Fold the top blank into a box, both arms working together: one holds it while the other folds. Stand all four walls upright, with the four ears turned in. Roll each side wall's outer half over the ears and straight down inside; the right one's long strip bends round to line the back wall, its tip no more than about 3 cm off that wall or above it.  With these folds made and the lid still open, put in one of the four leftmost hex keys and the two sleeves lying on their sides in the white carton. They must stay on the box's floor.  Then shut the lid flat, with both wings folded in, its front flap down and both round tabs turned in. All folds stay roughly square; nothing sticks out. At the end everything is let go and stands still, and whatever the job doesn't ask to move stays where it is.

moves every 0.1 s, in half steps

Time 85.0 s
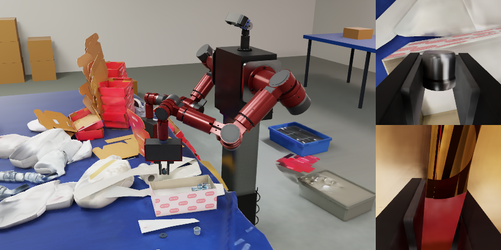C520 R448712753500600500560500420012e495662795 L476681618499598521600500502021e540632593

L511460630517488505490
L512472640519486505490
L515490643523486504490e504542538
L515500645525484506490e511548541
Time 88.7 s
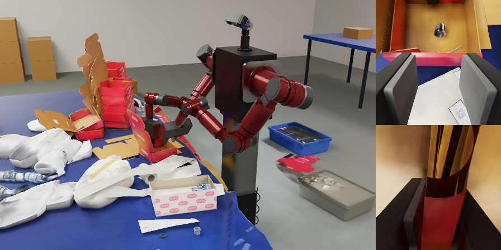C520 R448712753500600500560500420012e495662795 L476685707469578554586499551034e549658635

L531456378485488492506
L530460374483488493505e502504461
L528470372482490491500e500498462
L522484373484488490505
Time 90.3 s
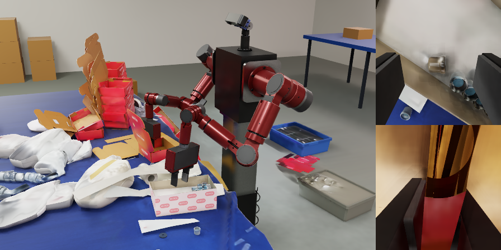C520 R448712753500600500560500420012e495662795 L491688601489599496565510575054e556650590

L502506488
hold
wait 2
L502506498500500500493
L506512497500500500493
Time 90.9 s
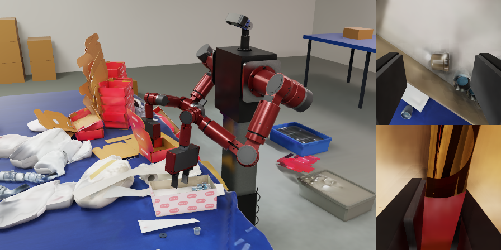C520 R448712753500600500560500420012e495662795 L492689600490599496565510576049e557651589

L505524495500500498486
L503534495500500498486
L501544496500500500491
L499552496500500500494
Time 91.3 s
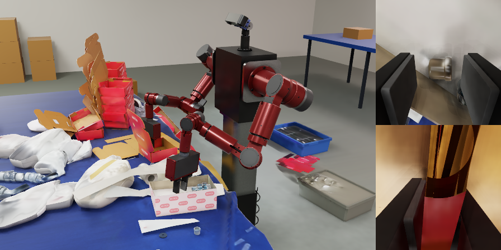C520 R448712753500600500560500420012e495662795 L492697599489599496565510575033e559653589

L500544498
L500534500
L500518500
L502504500
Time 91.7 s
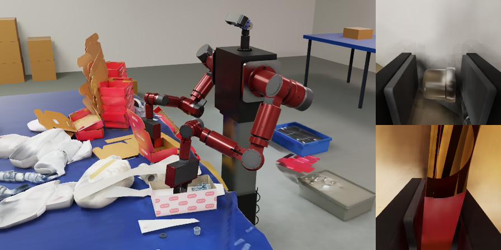C520 R448712753500600500560500420012e495662795 L492703599490599496565510576032e561655590

hold
hold
L500500500500500500493
L500500500500500500493
L500500500500500500486
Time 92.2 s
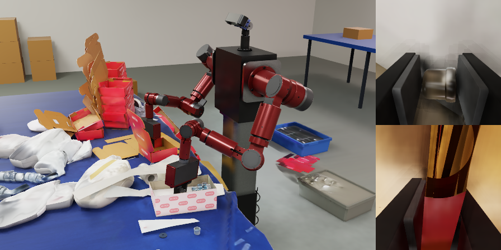C520 R448712753500600500560500420012e495662795 L492703599490599496565510576025e561655590

L500500500500500500486
L500500500500500500487
L500500500500500500493
L500500500500500500493
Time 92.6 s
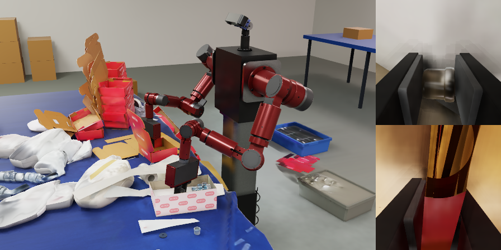C520 R448712753500600500560500420012e495662795 L492703599490599496565510576023e561655590

L502480502500500500493
L504458501
L500424512
L496396525502502502490
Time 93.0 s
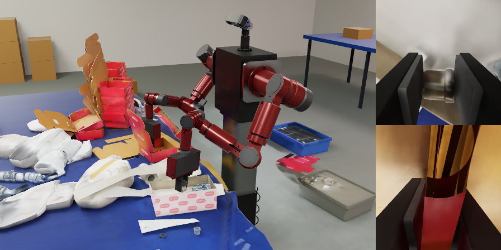C520 R448712753500600500560500420012e495662795 L493691601491600496565509575023e557652590

L466416566505504507490
L439448603509506509490
L434460622511508506490e437466552
L435460624511506508490e442462554
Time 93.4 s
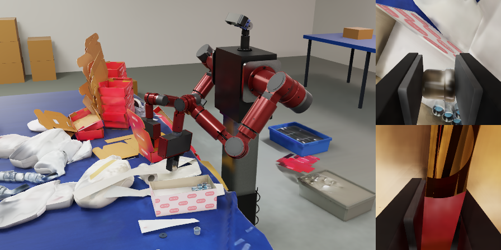C520 R448712753500600500560500420012e495662795 L481679622486599503567507573022e545646599

L462474628516510512490
L487488636522514513490
L504498641525516514490
L511500644525516514490
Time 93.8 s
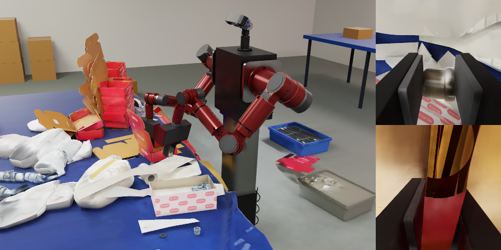C520 R448712753500600500560500420012e495662795 L478677652477595521574503567022e543648611

L515504643527516514490
L517504643527516514490e519536546
L514510641524516512490
L510512640524516512490
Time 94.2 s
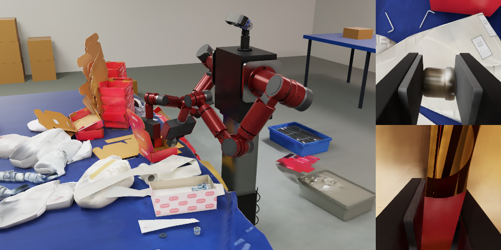C520 R448712753500600500560500420012e495662795 L480678683470586542582500558022e547656622

L501526635520514511490
L491542635518512509490
L487546634518512509490e523518583
L487546632515512508490e522510588
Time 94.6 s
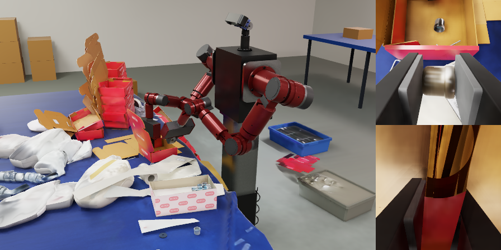C520 R448712753500600500560500420012e495662795 L477686712468576556587500550022e551659636

L488548626515508506490
L483554610513506506490
L478568576507504503490
L473578549
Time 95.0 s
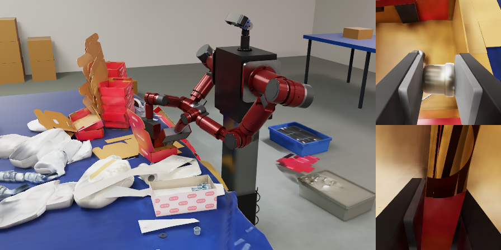C520 R448712753500600500560500420012e495662795 L472700732467570563589500546022e551658647

Re498498498 L485544523e489482518
Re498498498 L499510506e491492495
L490522512502500500490
Re500498498 L489524510e488486502
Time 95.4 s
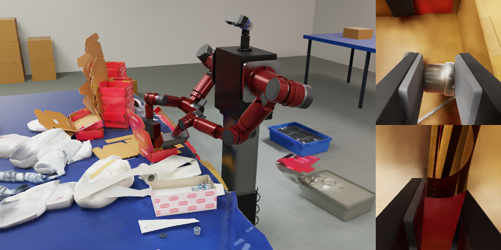C520 R448712753500600500560500420012e495662795 L470706735467570563589499546022e548654649

Re500498498 L498506502e489492492
Re498498498 Le490494485
Re498498498 Le490494485
L491524509
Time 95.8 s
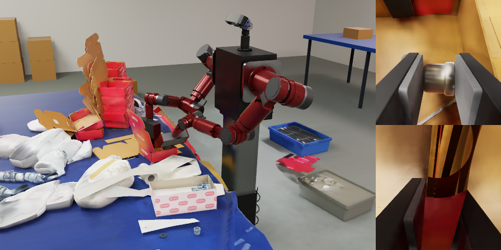C520 R448712753500600500560500420012e495662795 L470707736467570563589499546022e546653648

L491524509
L499504504
L498498500500500502514
L498498500500500502510
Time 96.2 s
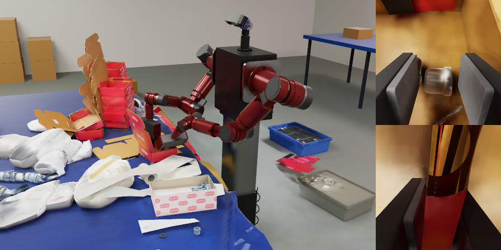C520 R448712753500600500560500420012e495662795 L469709737467570563589500546032e546651649

hold
hold
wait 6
L508480489
L515462479
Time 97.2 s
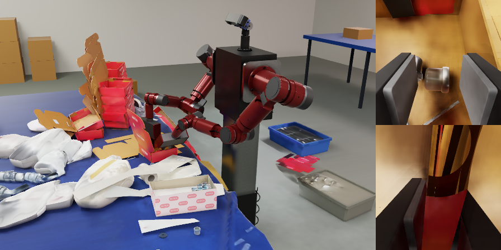C520 R448712753500600500560500420012e495662795 L470705736467570563589500546033e547653647

L520446473500500498510
L527434465498500498510e527530490
L521442468498500500507e531528503
L519452481
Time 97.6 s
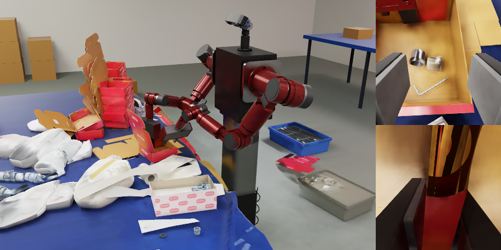C520 R448712753500600500560500420012e495662795 L475693729468571562589499546045e550658644

L509474491
L500494498
hold
hold
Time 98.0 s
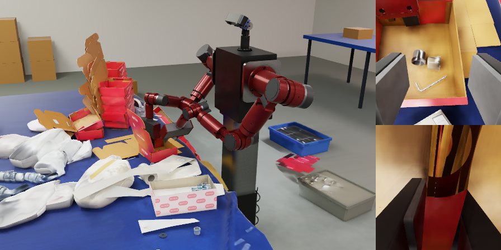C520 R448712753500600500560500420012e495662795 L476691728468571562589499546046e551658644

R500500500500500500513
R500500500500500500513
hold
hold
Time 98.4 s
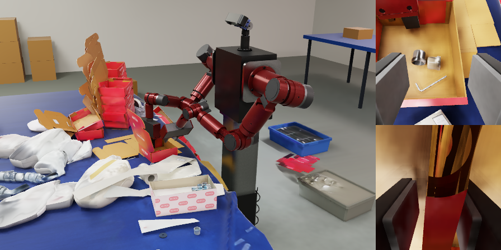C520 R448712753500600500560500420025e495662795 L476691728468571562589500546046e551658644

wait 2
R500480500
R500460500
R498442498
R498432498 Le513506520
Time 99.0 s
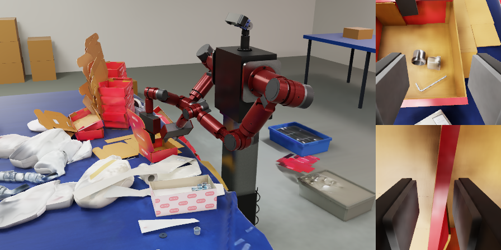C520 R448703754501600500560500420025e493660794 L475691728468571562589500546046e551659644

R497440496 Le516506522
R497450496 L503500504
R494458513481514497505 L495490470499506516500
R491462530462528492505 L490478439497510531500
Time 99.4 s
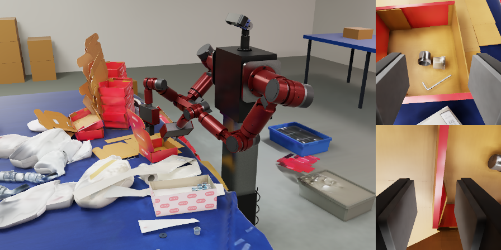C520 R447692755502599490554490416029e491659794 L475688724464568564590507543046e554661641

R488458553445538486511 L485472407495512543500
R484448563433546486509e520534539 L480466390494514554500e558548430
R472446555431550485510e518526525 L476466386493514558505e562542429
R466450538430548483508 L475470393493512558505
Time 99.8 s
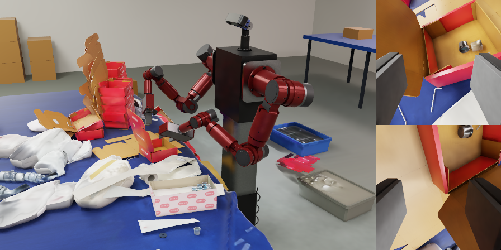C520 R443681766501582443521444420046e494665801 L470679704446551567583546532050e562668624

R436454506431550485510 L450472405490514566509
R411458474431550485508 L430474416489518573508
R407460462430548483509 L421476423490518575509
R411462462432546482508 L420478430488516575507e414372366
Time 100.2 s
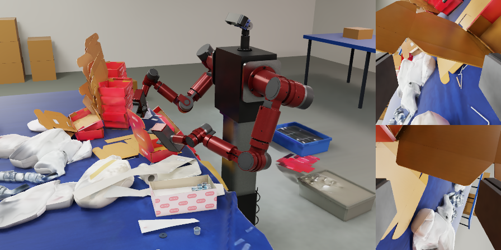C520 R424672760480543412488410459060e496666799 L456670689436519574550584521064e560661601

R426470467443538487507 L436486454488514563500e466476505
R443476473456530489505 L450492476485518557500e502546615
R473488484477516494500 L488502514490524540500e519572633
R497498494494502499500 L516522534489526522500e524572624
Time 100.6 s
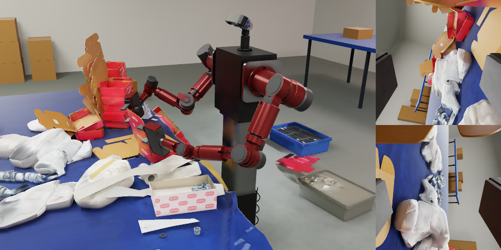C520 R414667756465520408478403487066e498666793 L444662681433502574523596519065e553654598

L526542534491520506500e525562605
L522552527491514497500e522548586
L517556520491508493500e516532562
L505532507e509514531
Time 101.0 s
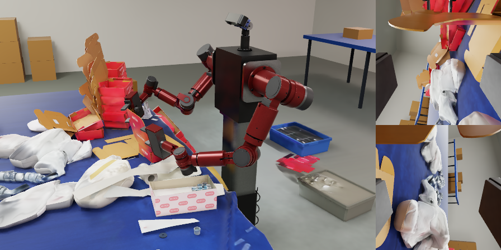C520 R414667756465520408478403487066e498666793 L448668685440504580524596513065e556661608

L496508501
L498504500
L498504500
L498506500
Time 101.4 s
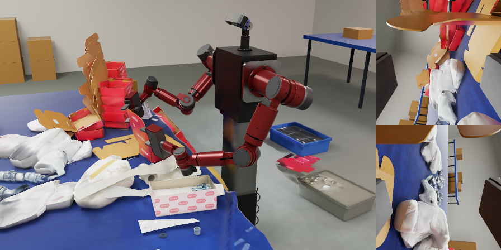C520 R414667756465520408478403487066e498666793 L448668685439504579524596513065e556661609

L496506501
hold
hold
hold
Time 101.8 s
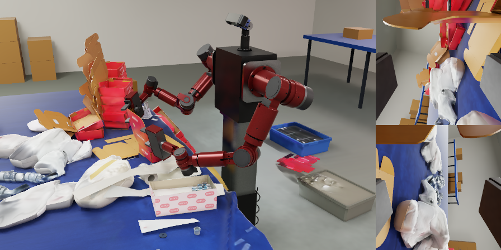C520 R414667756466520408478403487066e498666793 L448668685439504579523596513065e556661610

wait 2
R497502480 L488502514
R494506462502502500500 L478504530502500502500
R495506454 L473500537
R497506454502500502500 L473500537
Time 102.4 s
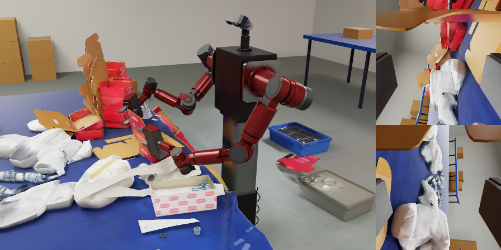C520 R413669749464521409478403486066e500665790 L443670691439504579522597513065e553660616

R498502472 L485498521
R503500491 L495498507
L505498505
L514494510
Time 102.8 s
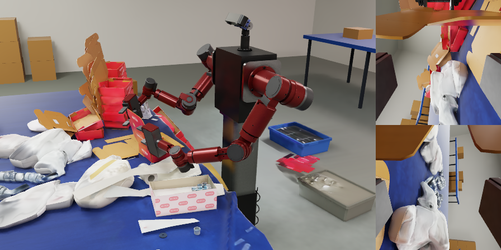C520 R413669746464521409478403486066e500665789 L443669693439503579522597514065e551659618

L523494515
L527494516
L523496519
L520496521
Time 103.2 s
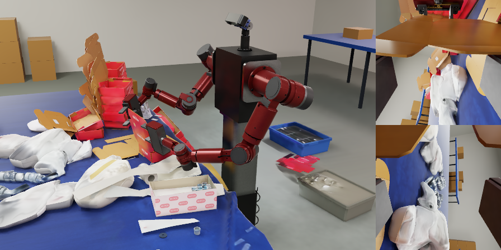C520 R413669746464521409478403486066e500665788 L447667697438503579522597513065e555662617

L514494522
L509496521
R506498497 L504498512
R513498494
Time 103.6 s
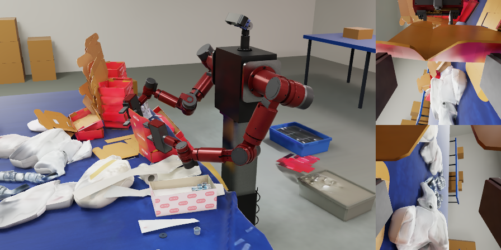C520 R414669746464521409479403486066e501665788 L449667700439503579522597513065e556663618

R522496497
R526494500
R527494502
R527494504
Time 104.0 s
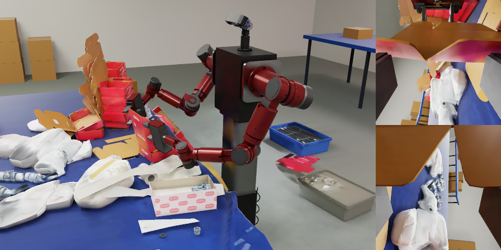C520 R419667746464521409479403486066e505666786 L449667700439503579522597513065e556663618

R527496502
R526496500
R524496498
R520496499
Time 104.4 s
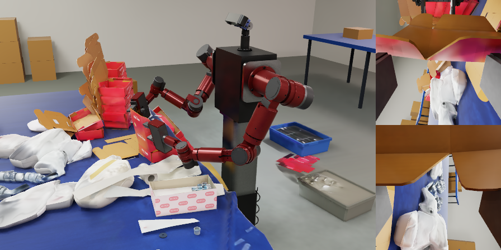C520 R424666746464521409479403486066e509667785 L449667700439503579522597513065e556663618

R517496495 L501498508
R517498493 L504496515
R522498488 L504496524
R526498486 L501496530
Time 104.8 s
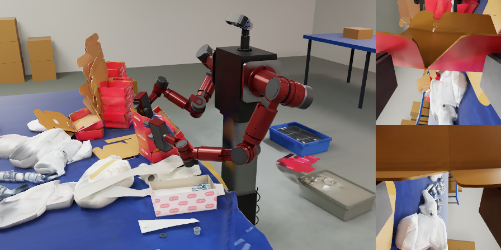C520 R429665745464521409479403486066e513668783 L449666704438503579522597513065e555663620

R520498485e523508504 L498496525
R512498486e518510511 L497498517
R507504495 L497498509
hold
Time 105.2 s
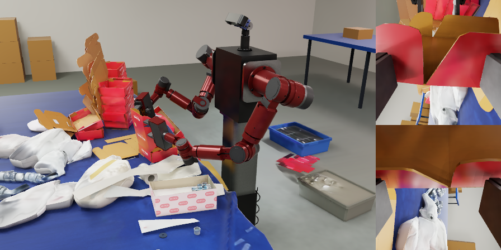C520 R431665742464521409478403486066e516669784 L449666707439503579522597514065e555663621

R507496519 L513498482
R514492538 L527496463
R499502559 L513482466501504492493
R486510575 L494464473504506485493
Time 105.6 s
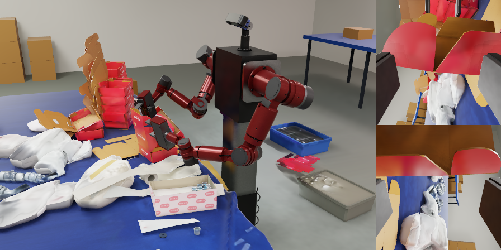C520 R432665751465521409478403486066e515670788 L452662701440505580527595515060e554661613

R479514570 L478448479504504485486
R475516559 L473442486503504481486
R485510533 L472440488501506482486
R494502511 L470440487501504484486
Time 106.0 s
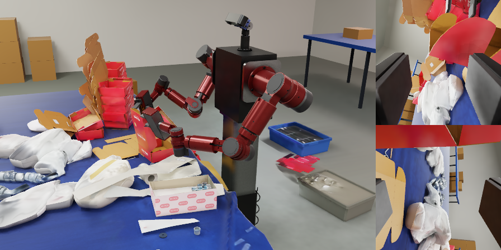C520 R429667761464521409478403486066e510672795 L446650698444511582542589517039e544648605

L474450490502504488486
L480460491502504489486
L489476496501500494486
L498492498498500500486
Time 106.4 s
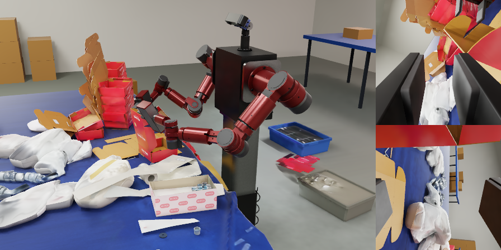C520 R429667761464521409478403486066e510672795 L443644697446513583548586517018e539640602

L500500500500500500488e503508506
L500500500500500500490e503510508
L500500500500500500493
hold
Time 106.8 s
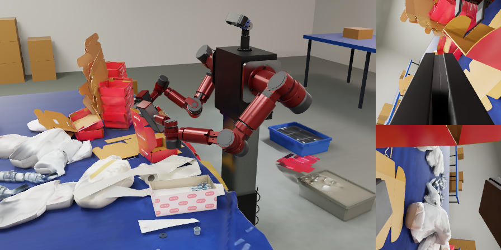C520 R429667761464521409478403486066e510672795 L443644697446513583548586517000e539641603

hold
hold
hold
hold
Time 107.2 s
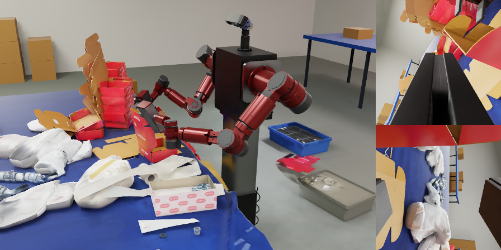C520 R429667761464521409478403486066e510672795 L443644697446513583548586517000e539641604

L490502524
L478504550500498500500
L481510562502496500500
L490516562
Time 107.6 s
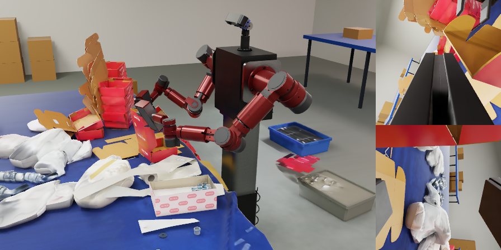C520 R429667761464521409478403486066e510672795 L439646706445513582548586518000e537641611

L509516543
L526512526
L531516519e518528501
L533516519e521530505
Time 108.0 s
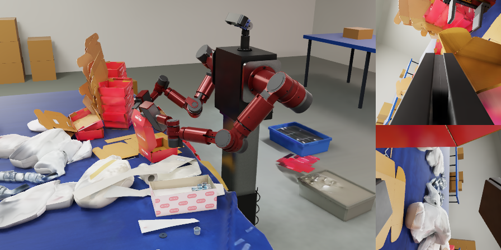C520 R429667761464521409478403486066e510672795 L444649713445513582548586518000e539646615

L529520516
L525526514
L523530515
L519532515
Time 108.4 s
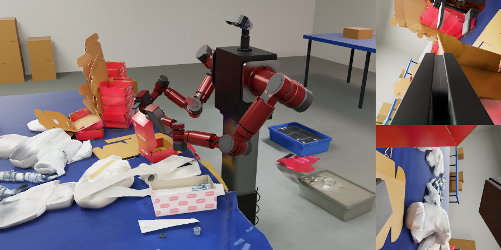C520 R429667761464521409478403486066e510672795 L449655716445513582548586518000e543651616

L514528512
L511522508
L507512503e512516514
Le508510511
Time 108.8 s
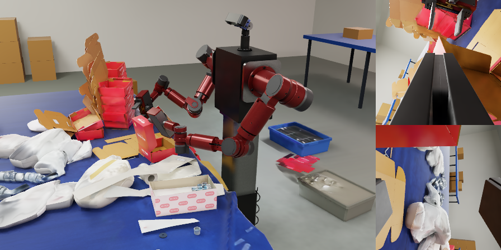C520 R429667761464521409478403486066e510672795 L451658717445513582548586518000e545654618

L489488494503496491500
L480476487505494483500
L461488470511492466500
L443506458514488449500
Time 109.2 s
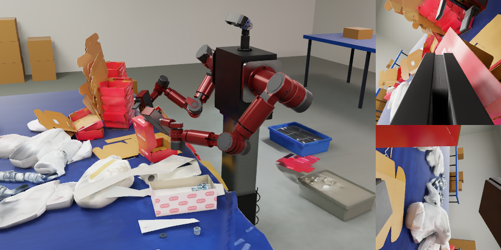C520 R429667761464521409478403486066e510672795 L445657713444519580564571528000e540647616

L440516457514488449500
L443522460513490455500e473462521
L471548482508492472500e498504537
L499570504504496489500
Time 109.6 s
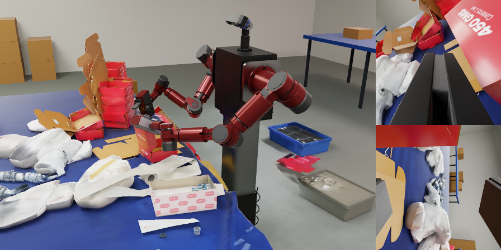C520 R429667761464521409478403486066e510672795 L437665707445529579579550537000e536641618

L539546526505496483500
L565506542510494474500
L575506541509494468500
L575512541510492462500
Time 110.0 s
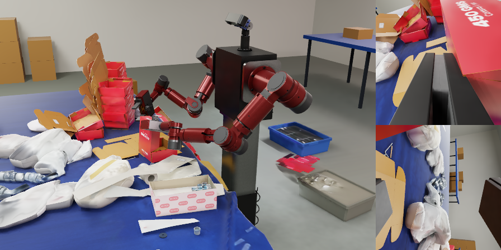C520 R429667761464521409478403486066e510672795 L450669716448534578585527545000e537643614

L575524541510492464500
L572532543512490462500
L565550540509494468500
L556558536507496481500
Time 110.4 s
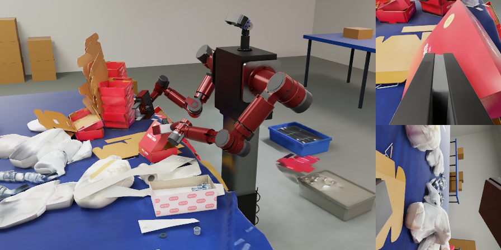C520 R429667761464521409478403486066e510672795 L465678724453541578586503551000e540647615

L545570529504498489500e541558530
L536578525
L523574515
L511568508
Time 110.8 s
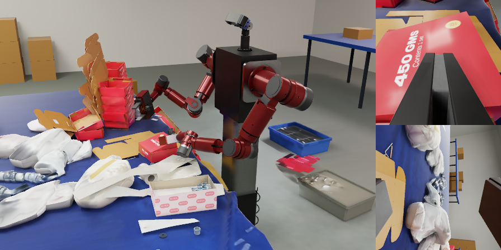C520 R429667761464521409478403486066e510672795 L471693728454541578586501551000e548657621

L505548503e543542542
L502530502e536532537
L500512502
hold
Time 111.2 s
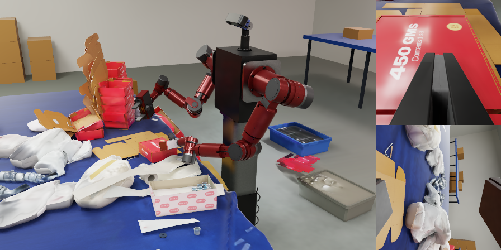C520 R429667761464521409478403486066e510672795 L471699728454541578586500551000e554663626

hold
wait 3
L510478484500500500505
L519456467500500500505
L522450438498500502511
